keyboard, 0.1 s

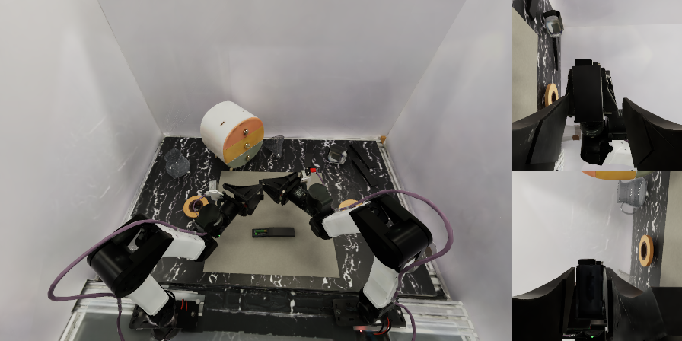R 19 637 448, -72 -1 70, -1 100 0, 33. L -15 627 409, 57 -3 82, -2 -100 -3, 60. Camera 817, -2 78 62, 100 3 0

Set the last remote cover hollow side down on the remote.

R> x15 L> r1 x1
